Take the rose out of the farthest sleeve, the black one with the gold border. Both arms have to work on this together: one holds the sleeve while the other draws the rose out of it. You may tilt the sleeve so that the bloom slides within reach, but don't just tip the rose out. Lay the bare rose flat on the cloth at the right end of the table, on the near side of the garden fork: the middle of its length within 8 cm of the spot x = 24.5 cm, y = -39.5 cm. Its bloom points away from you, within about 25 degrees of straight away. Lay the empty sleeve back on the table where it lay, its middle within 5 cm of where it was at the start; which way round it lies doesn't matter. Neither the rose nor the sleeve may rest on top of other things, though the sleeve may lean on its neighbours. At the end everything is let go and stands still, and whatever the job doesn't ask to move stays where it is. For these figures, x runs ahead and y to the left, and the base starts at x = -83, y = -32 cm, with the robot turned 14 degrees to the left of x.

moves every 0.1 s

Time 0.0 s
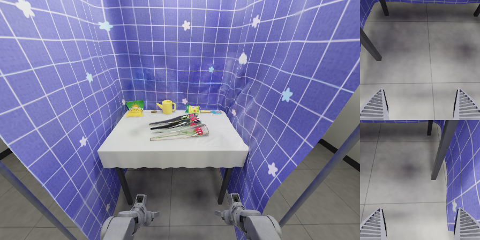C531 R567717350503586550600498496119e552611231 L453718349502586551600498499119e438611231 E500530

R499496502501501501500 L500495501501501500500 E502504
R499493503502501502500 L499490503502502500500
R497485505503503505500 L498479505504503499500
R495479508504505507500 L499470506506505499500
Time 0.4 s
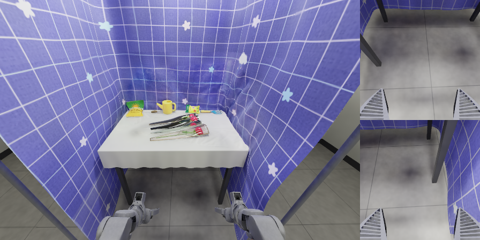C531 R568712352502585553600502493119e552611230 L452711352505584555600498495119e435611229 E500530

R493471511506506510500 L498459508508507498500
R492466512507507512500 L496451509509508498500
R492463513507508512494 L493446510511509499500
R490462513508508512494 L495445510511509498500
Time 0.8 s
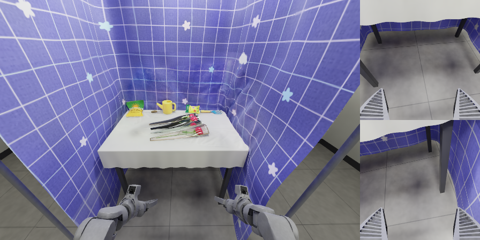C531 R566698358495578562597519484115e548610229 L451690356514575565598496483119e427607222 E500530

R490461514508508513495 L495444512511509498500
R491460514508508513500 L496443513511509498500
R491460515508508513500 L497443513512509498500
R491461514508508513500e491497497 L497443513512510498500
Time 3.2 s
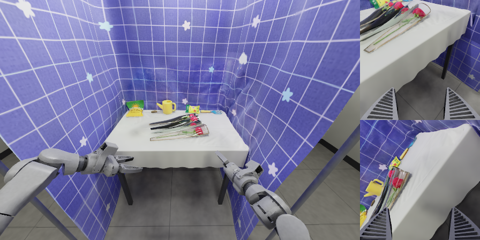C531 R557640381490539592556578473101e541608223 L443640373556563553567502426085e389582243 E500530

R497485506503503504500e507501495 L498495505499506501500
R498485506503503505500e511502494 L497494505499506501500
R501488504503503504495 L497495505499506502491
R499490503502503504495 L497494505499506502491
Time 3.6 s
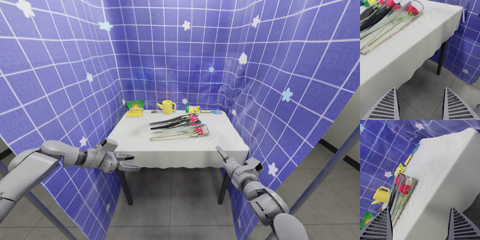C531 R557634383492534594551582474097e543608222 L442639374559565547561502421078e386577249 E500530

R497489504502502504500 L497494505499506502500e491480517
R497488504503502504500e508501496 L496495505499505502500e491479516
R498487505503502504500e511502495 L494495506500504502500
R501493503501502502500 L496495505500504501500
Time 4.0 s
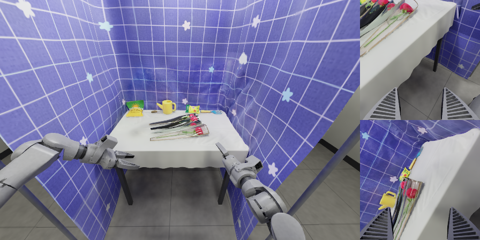C531 R556629385493531595546586476096e544608221 L441638375561568541555501416076e384571255 E500530

R499494502501502502500 L498495503499504501500
R499494502 L498496503e495484509
R499493503501501502500e508502498 L498496504500502501495e494482508
R499492503502502502500e510502497 L496497503500503501495
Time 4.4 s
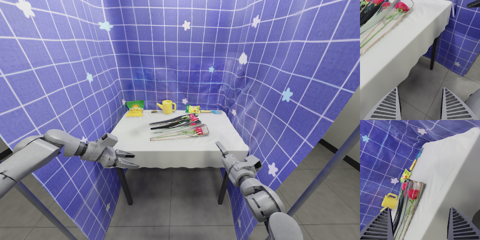C531 R555627386494529595543587476096e544608221 L440638375562569538551501414072e382566259 E500530

R500492503 L497496504
R500495502501501502500 L498496503500502500500
R499496502 L499498501500503501500e497486508
R500494502501501502500 L498498502e496484508
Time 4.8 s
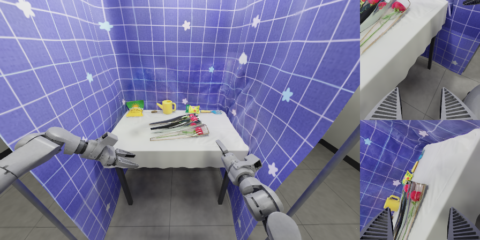C531 R555626386494528596541588477096e545608221 L440638376563569535548500413071e382563262 E500530

R500494502 L496496504500501501500
R499494503501501502500e506501499 L498497503500502501500
R499494503e507502499 L499496503
R500495502501501501500 L498498502
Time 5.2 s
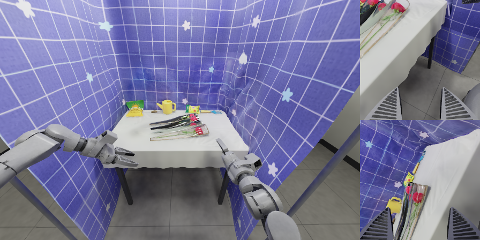C531 R555624387495527596539589477096e546608221 L440636377563570534547501412071e382561264 E500530

R499496502 L498500501500501501500e498488506
R499496502501501501500 L498500500499502501500e498486507
R499496502 L495495504
R500496502501501501500e504501499 L499495504
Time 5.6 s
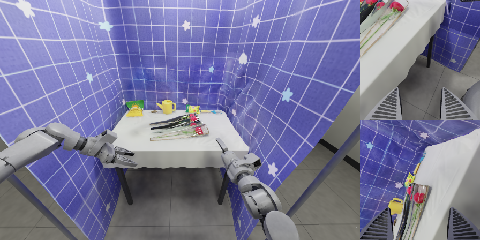C531 R555623387495526596538590478096e546608221 L439636377563570533546500411071e381558265 E500530

R500495502e505501500 L499500501500502500500
R500497502501501501500
R499496502 L499500501499501501500e499490506
R499496502 L499500500e499489507
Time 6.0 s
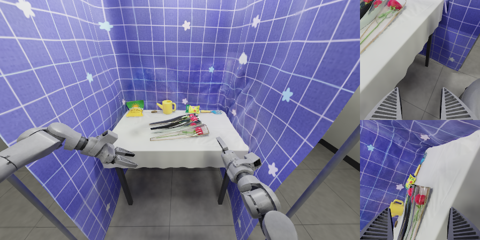C531 R555622388496525597538590478096e547608220 L439637377563571531544500410071e381557267 E500530

R498495502501500502500 L497495503500502500500
R498496501
R499497501
R500497501
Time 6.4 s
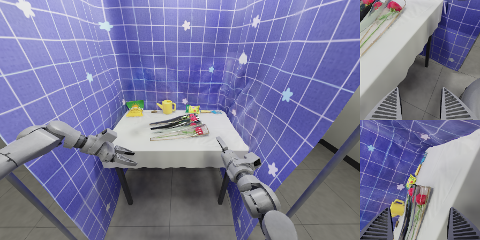C531 R555622388496525597537590478096e547608221 L439636377564571530543500410071e381556268 E500530

R500497501
R500498501
R500498501
hold
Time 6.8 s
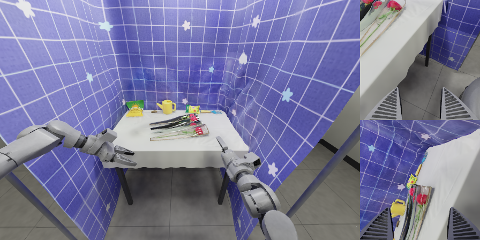C531 R554621388496525597536591479096e547608221 L439636377564571530543500410071e381556268 E500530

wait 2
B505501500
B510502499
B515502498
B519503497
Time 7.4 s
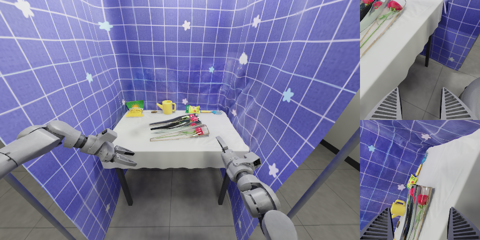C531 R555620388495525597536591479096e548607221 L440634377564571530543500410071e383554267 E500530

B520503497
B521503496
B521504496
B521504496
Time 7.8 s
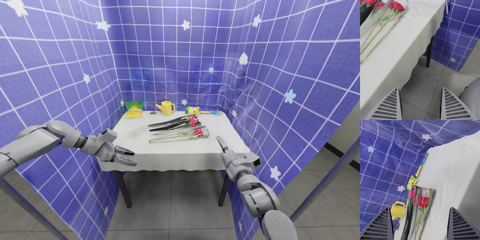C530 R554620388495524597536591479096e548607221 L439635376563571530544500410071e382554267 E500530

B522504496
B522504496
B522504496
B522504496
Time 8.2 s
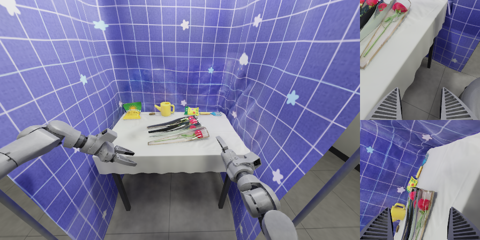C531 R555619389496524597536591479096e548606222 L440634378564571530543500410071e383553269 E500530

B521504496
B521504496
B521504496
B521504496
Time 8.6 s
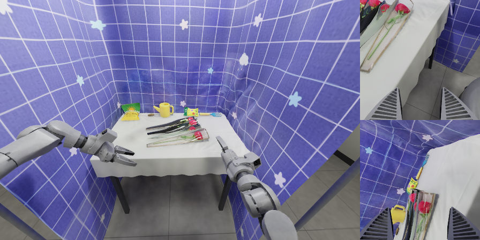C530 R556620387496524597536591478096e548607219 L441635376564571529542500409071e383554267 E500530

B522503497
B522503497
B522503496
B522504496
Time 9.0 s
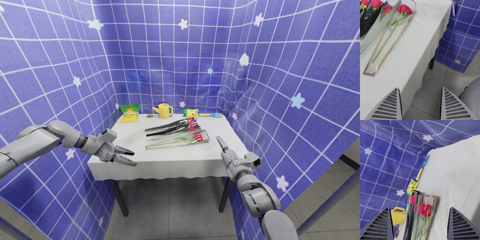C531 R554621387496524597536591479096e547608219 L439635375564571530543500410071e381555266 E500530

B522504496
B521504496
B521504496
B521504496
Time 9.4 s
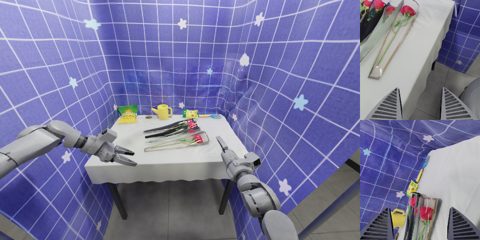C530 R556620391495524597536591479096e550607223 L441634378563571531544500410071e385554269 E500530

B521504496
B522504496
B522504496
B522504496
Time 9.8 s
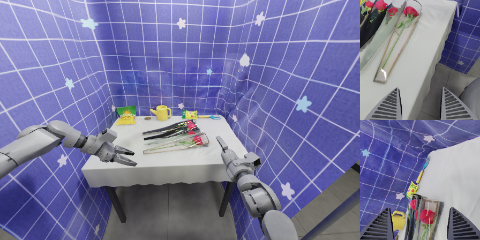C531 R555621386495524597536591479096e548609219 L440636375564571530543500410071e383556265 E500530

B522504496
B522504496
B521504496
B521504496
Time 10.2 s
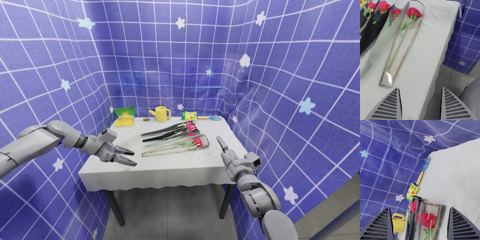C530 R553620389496524597536591479096e546607222 L437635378564571530543500410071e380554269 E500530

B521504497
B521504497
B522504496
B522504496
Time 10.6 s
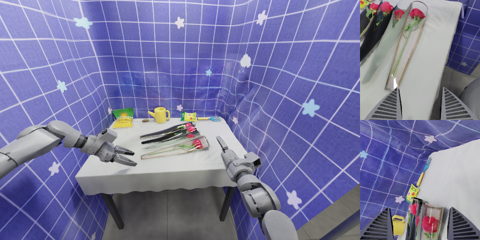C531 R556621385496524597536591479096e548608217 L440636374564571530543500410071e382555265 E500530

B522504496
B522504496
B521504496
B521504496
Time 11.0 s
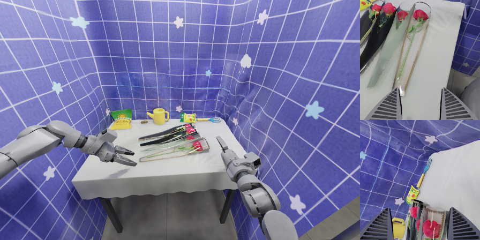C531 R557620386495524597536591479096e551607219 L441635374563571531544500410071e385554264 E500530

B521503496
B521503496
B522504496
B522504496
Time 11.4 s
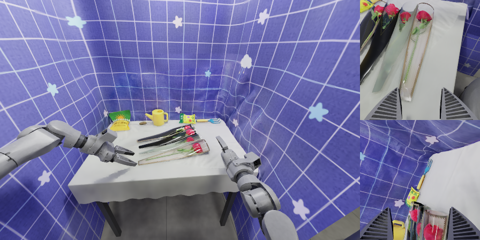C531 R553622392494524597536591479096e547609225 L437636379563571531544500410071e381556270 E500530

B522504496
B522504496
B521504496
B521504496
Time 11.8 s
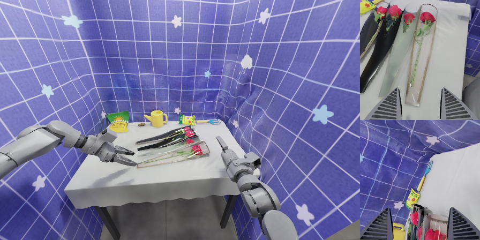C530 R555624390496524597536591479096e547611223 L439639379564571530543500410071e382558270 E500530

B521504497
B521504497
B522504496
B522504496
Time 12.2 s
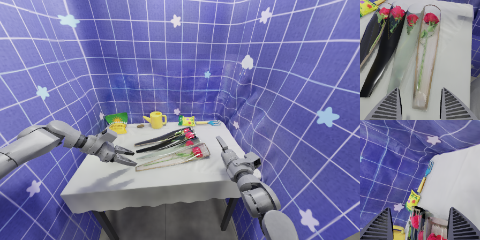C530 R557616387495524597536591479096e550604220 L441631375564571530543500410071e384551266 E500530

B522504496
B522504496
B521504496
B521504496
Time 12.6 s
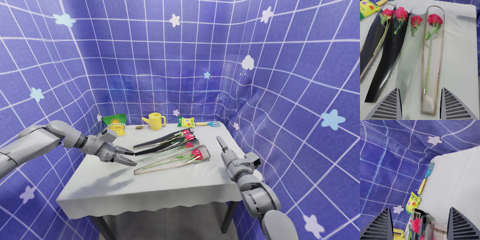C530 R557620390495524597536591479096e550608223 L441635379564571530543500410071e384555269 E500530

B521504496
B521504496
B521504496
B522504496
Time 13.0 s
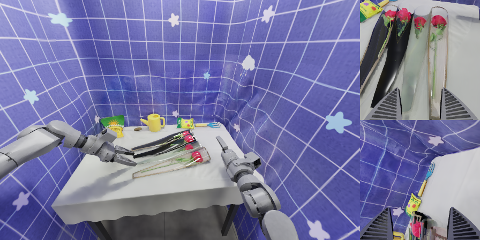C530 R551619391495524597536591479096e544606224 L436634380564571530543500410071e379553271 E500530

B522504496
B522504496
B522504496
B521504496
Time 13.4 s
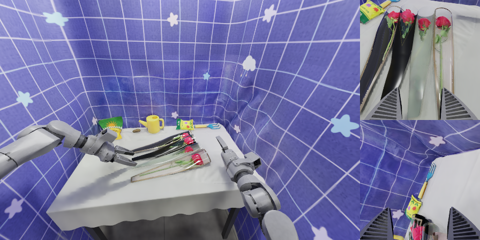C530 R556619388496524597536591479096e549607220 L441634376564571530543500410071e383554267 E500530

B521504496
B521504496
B521504497
B521504496
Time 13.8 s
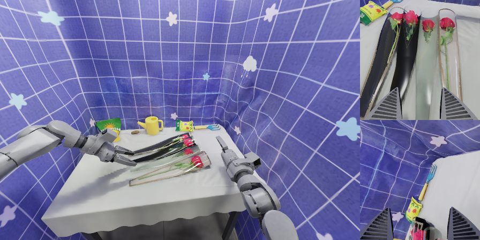C530 R553617388494524597536591479096e548604220 L438632375563571531544500410071e382551266 E500530

B522504496
B522504496
B522504496
B522504496
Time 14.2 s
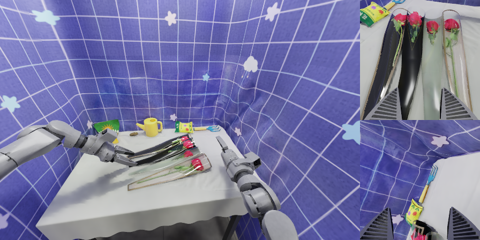C530 R556619390496524597536591479096e548607222 L441634379564571530543500410071e383554270 E500530

B521504496
B521504496
B521504496
B521503496
